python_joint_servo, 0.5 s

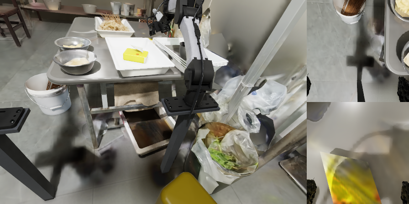R joints -7 151 137 -31 -12 -24, 671 -356 82, 70 12 -70, 31 -94 15, 94. L joints 13 77 98 -85 6 10, 271 358 312, 45 0 -90, 2 -100 1, 94. Camera -334 -31 342, 71 -28 -64, -26 -96 13
right.servo_j([-0.123, 2.643, 2.386, -0.540, -0.208, -0.427])
right.gripper.move(0.094)
left.servo_j([0.224, 1.344, 1.707, -1.477, 0.100, 0.169])
left.gripper.move(0.094)

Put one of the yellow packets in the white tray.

right.servo_j([-0.118, 2.684, 2.401, -0.505, -0.243, -0.440])
